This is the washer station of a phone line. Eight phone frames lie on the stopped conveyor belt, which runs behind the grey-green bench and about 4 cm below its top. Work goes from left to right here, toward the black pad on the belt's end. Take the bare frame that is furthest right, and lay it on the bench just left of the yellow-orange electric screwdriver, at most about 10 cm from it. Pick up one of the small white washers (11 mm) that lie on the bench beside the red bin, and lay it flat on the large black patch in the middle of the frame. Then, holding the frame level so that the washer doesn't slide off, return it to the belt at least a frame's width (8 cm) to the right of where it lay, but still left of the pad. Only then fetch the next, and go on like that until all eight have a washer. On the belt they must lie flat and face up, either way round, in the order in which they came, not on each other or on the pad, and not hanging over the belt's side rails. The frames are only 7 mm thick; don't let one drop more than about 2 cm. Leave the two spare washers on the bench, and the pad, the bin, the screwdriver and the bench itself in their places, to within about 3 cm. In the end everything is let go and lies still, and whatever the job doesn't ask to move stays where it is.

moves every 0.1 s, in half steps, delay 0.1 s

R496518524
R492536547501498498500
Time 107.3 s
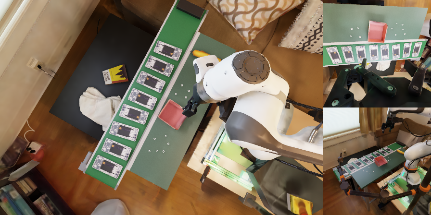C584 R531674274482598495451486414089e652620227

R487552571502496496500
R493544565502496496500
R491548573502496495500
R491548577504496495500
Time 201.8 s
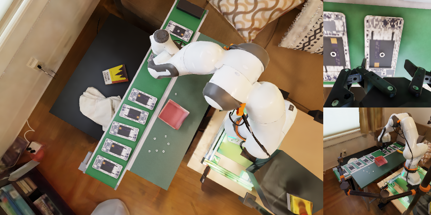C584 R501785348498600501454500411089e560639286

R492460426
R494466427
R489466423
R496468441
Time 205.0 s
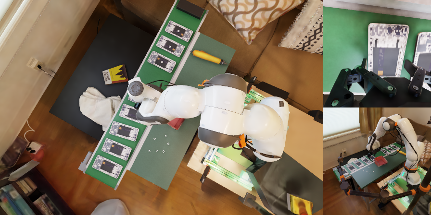C584 R477790291501600500459500409089e549639261

R495490506
R495490506
R497490507
R499492506
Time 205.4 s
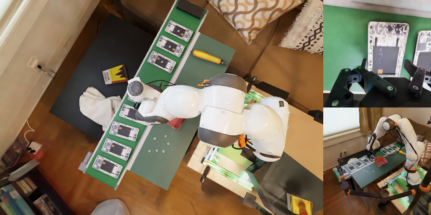C584 R476790291500600500459500409089e549639261

R502492505
R504494502
R504496500
R504496495
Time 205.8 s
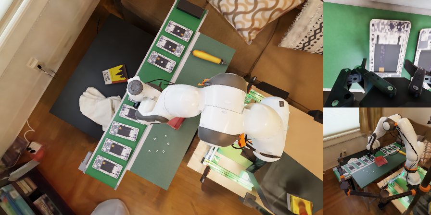C584 R476789292500600500459500409089e549639262

R504496495
R504496495
R503496497
R503496497
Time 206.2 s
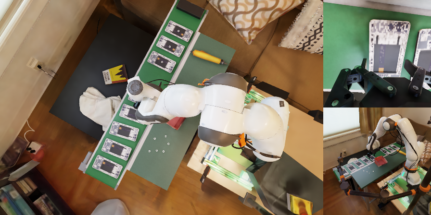C584 R476789292500600500459500409089e549639262

R503496499
hold
hold
hold
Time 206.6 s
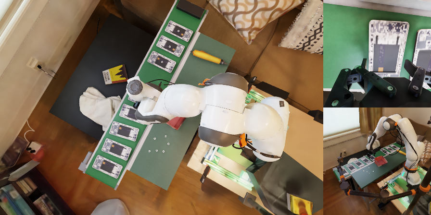C584 R476789292500600499459500409089e550639262

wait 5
R503506499
R503510499
R503514499
R500518500
R497516501
R495516502
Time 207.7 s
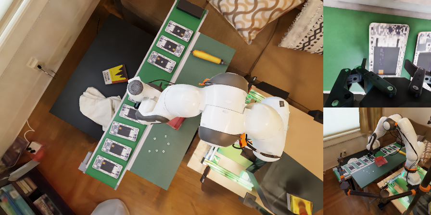C584 R477789291501600499459500409089e550639262

R492514503
R492514503
R492514503
R492514503
R491512505
R491510505
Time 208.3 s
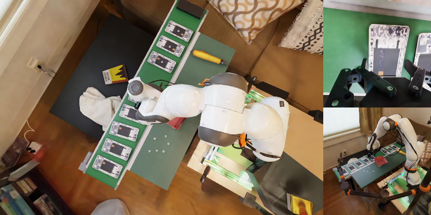C584 R477790291501600499459500409089e549639262

R489506504
R490502502
R492500503
R495498502
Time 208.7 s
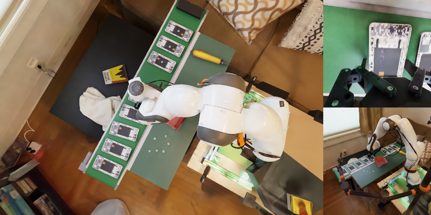C584 R477791291501600500459500409089e549640262

hold
hold
hold
hold
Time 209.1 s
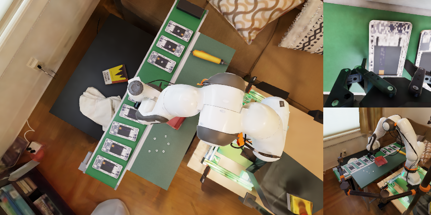C584 R476791292500600500459500409089e549640262

hold
R501500498500498500460
R501498498500498500460
R501498498500498500460
R505492498500500500460
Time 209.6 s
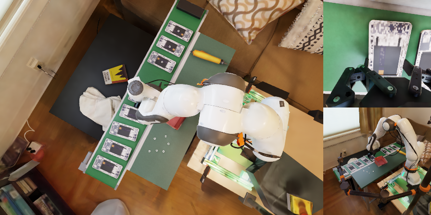C584 R476791292500600500459500409080e549640262

R503478497500500500460
R505464498501500498460
R505444498
R505428498
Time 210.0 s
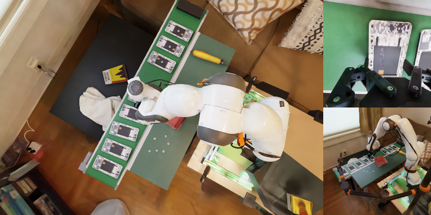C584 R475790292499600500459500409080e549639262

R528424520
R550428540
R572434559
R572450550
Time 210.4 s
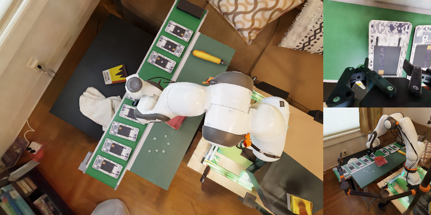C584 R475782295499600500459499409080e553635263

R581460548
R588466544
R595468548
R582470537
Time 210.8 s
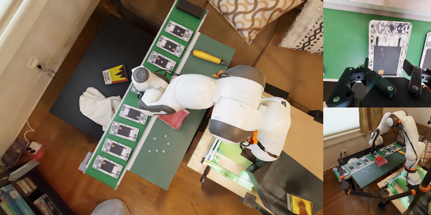C584 R484779304500600500459500409080e557631266

R586470539
R588472538
R596472539
R584474534
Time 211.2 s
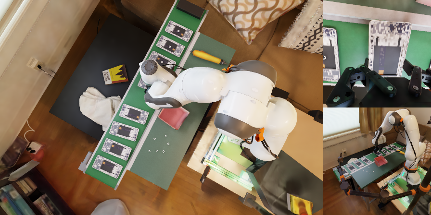C584 R494777311501600499459500409080e562628268

R587474531
R590476530
R598476531
R585478526
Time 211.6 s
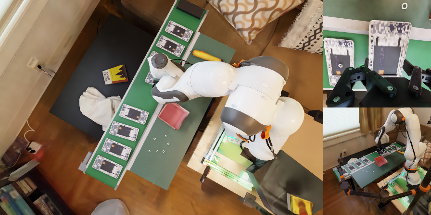C584 R503776316501600499459500409080e566625270

R590478525
R592478524
R600480526
R585480521
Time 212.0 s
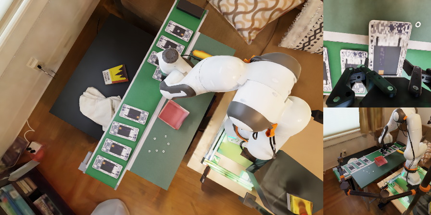C584 R516775322502600499460500408080e571623272

R588480520
R590482519
R598482521
R584484514
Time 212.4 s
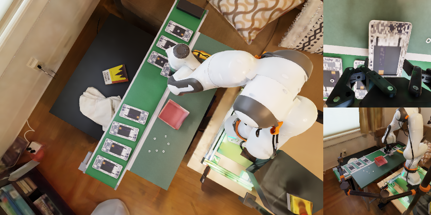C584 R527775327502600499460500408080e576621274

R586484513
R589486512
R597488513
R583488511
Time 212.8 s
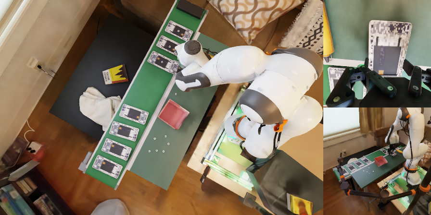C584 R539775331502600500460500408080e580619276

R577494509
R566500506
R558506502
R553506500
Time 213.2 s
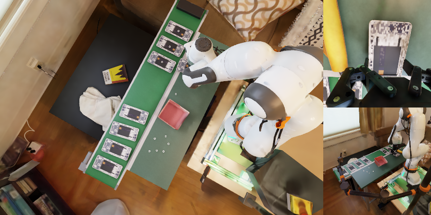C584 R550776334502600499460500408080e583618278

R543508498
R534508498
R526506496
R516510494
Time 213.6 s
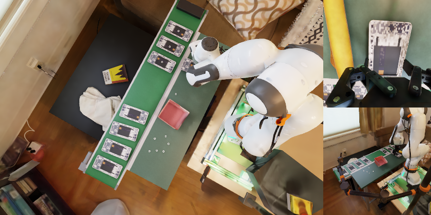C584 R556778336502600499460500408080e585618279

R510512493
R506512492
R506514492
R507512494
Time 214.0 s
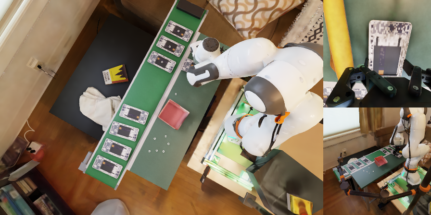C584 R556779335501600499460500408080e585619281

R506510496
R506508496
R505504498
R505502498
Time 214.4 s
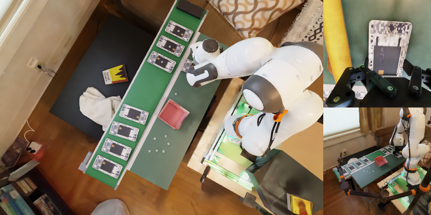C584 R557781335501600499461500408080e584620282

R505500498
R505500498
R503500497
R504500495
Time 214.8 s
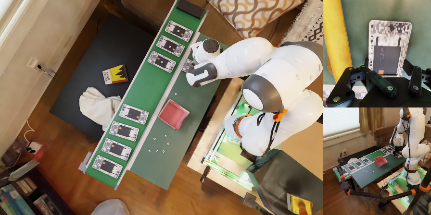C584 R557781335501600500460500408080e584620282

R504500495
R504500495
R504500495
R504500495
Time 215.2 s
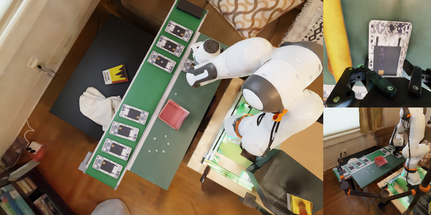C584 R557781335500600500459500409080e584620282

R502498496500498500514
R500496496500498500509
R500488496500498500509
R500482496
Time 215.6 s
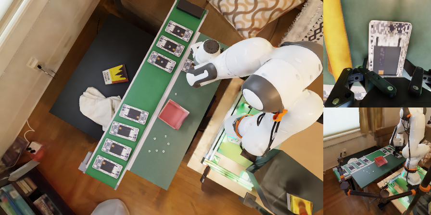C584 R557781335500600500460500408087e584620282

R499472497
R499462497
R501448498
R504436495
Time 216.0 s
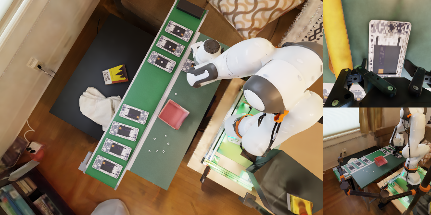C584 R557780335500600501460501408089e584620281

R490436474496514498500
R473438453496530498500
R458450433496544498460
R452460423496550498460
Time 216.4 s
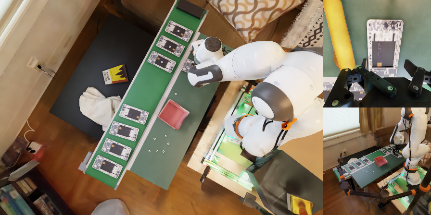C584 R555773334499600501453500412087e588616276

R452468421497552497460
R455474425497554497460
R456476427497554497463
R457478430497554497473
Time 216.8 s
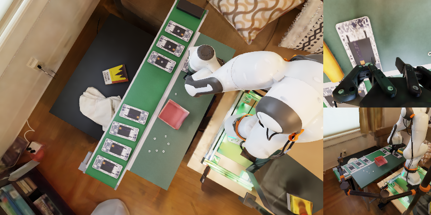C584 R546770324499600501432500426049e588614269

R457482430497554497484
R459484431497556497494
R459486431497556497500
R458488433497556497500
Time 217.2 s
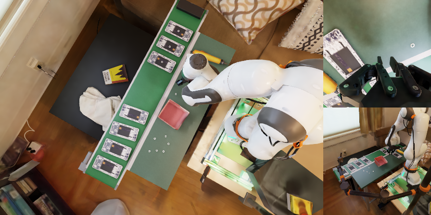C584 R538769314498600501415499447027e587613265

R458490433498554495500
R459494435498552495500
R471494452498540495500
R480504462500532496500
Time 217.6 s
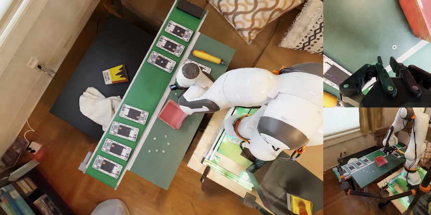C584 R531770304498600500405498470027e585613262

R484512473500526496500
R487518476500524496500
R487522481500520496500
R484522482500518496500
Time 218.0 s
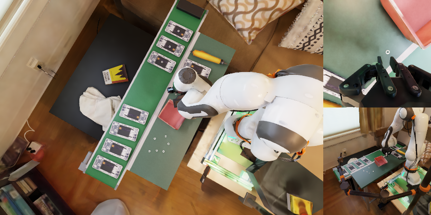C584 R529771300499600500402499482027e584613261

R482518485499514497500
R483518490499510497500
R482520496501508498500
R485518500501506498500
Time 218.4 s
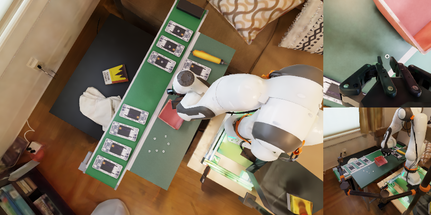C584 R529773298499600500401499487027e581614261

R487518500
R487518499
R485512500
R487508500
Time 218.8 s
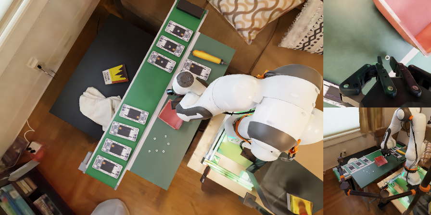C584 R528775298500600500401500488027e579615261

R486504502
R486502502
R488502501
R488502501
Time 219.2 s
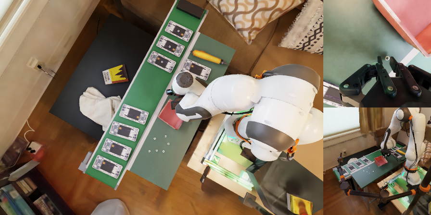C584 R528776298500600500401500488027e578616261

R491502500
R492502499
R497502497
R500502496
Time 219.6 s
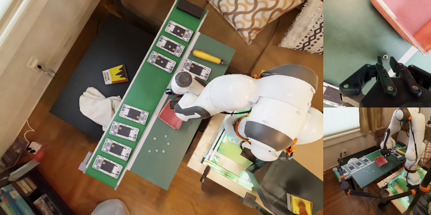C584 R527776299499600501401499489027e577616262

R502500495
R502498496
hold
hold
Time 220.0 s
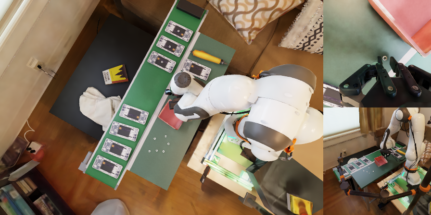C584 R526777298500600500401500489027e577617261

hold
R504498502
R504498502
R504498502
R504498502
R504498502
R504498502
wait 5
R499502502500498500495
R497508503500498500495
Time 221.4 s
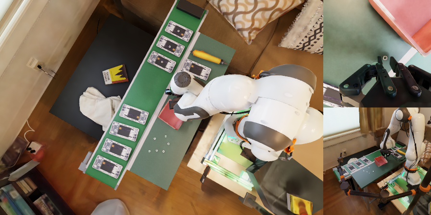C584 R527776298500600500401500490026e577617261

R497510503
R497512503
R497516503
R497518503
R497520503
R494520504
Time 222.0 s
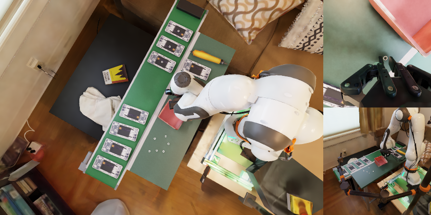C584 R527777298501600500401501490022e576617262

R494518504
R491518505
R491518505
R489518506
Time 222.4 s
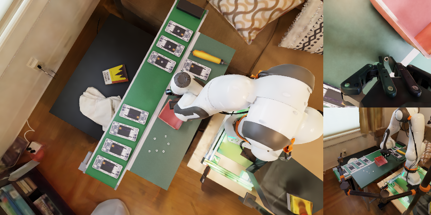C584 R527777298501600500401501490022e576617262

R489518506
R489518506
R486520507
R486520507
R489520506
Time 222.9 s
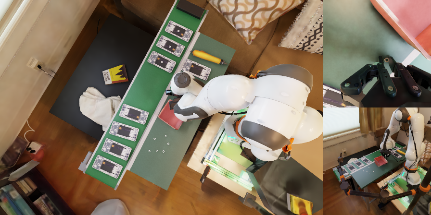C584 R527778298501600500401501489022e575617262

R490516507
R490516507
R491518505
R493518506
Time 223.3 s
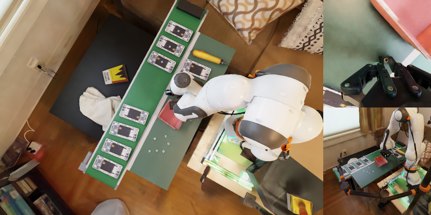C584 R527779298501600500401501489022e575618262

R494520504
R496520505
R500500500
hold
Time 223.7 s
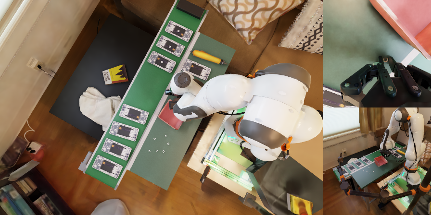C584 R527779298500600500401500489022e575618263

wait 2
R500500500500500500478
R500500500500500500478
R500500500500500500482
R500500500500500500491
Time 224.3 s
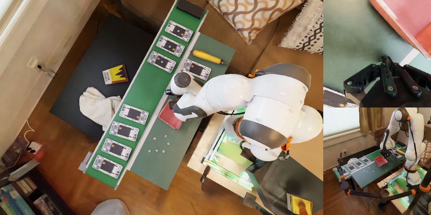C584 R527779298500600500401500489009e575618263

R500500500500500500491
R500500500500500500491
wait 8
R500484500
R500468500
R501450498
R502434496
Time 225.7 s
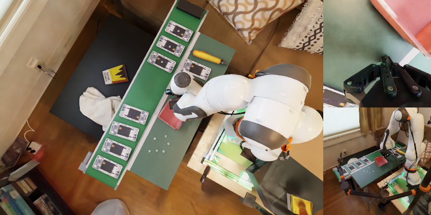C584 R526778299500600500401500489009e575617262

R518432513498486499491
R536438532498472499491
R554452546498458499491
R565466556498452499491
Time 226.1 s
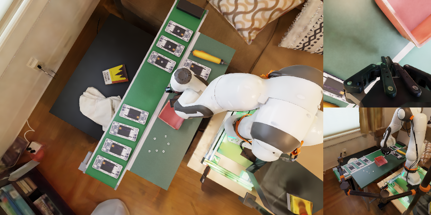C584 R527771302500600500402500481009e581614261

R569476560498448499491
R568480559501448498491
R566484558501446498491
R562484557501446498491
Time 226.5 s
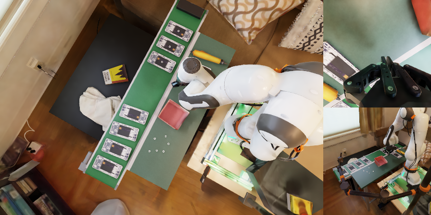C584 R534769310500600500408500461009e586613263

R561486559498446499491
R560488560498446499491
R560490562498446499491
R555492562498446499491
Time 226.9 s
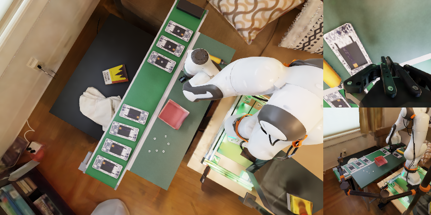C584 R543768321500600500424501435009e588613266

R551498563497448501491
R548502564497448501491
R542520558498454499491
R533532548498460499491
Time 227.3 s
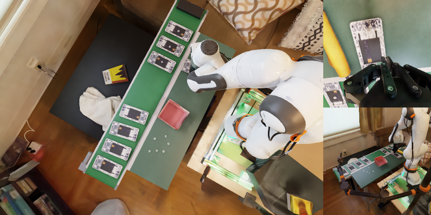C584 R551768329500600501442500419009e590613269

R522540539498468499491
R511536529500478500491
R501532522500488500491
R493528515502494501491
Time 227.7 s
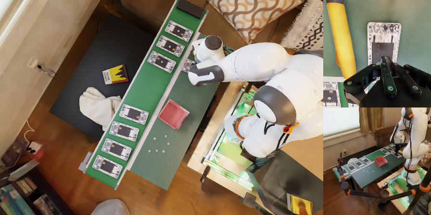C584 R557772335501600499458500409009e588615274

R492522507
R494518504
R496512505
R497506507
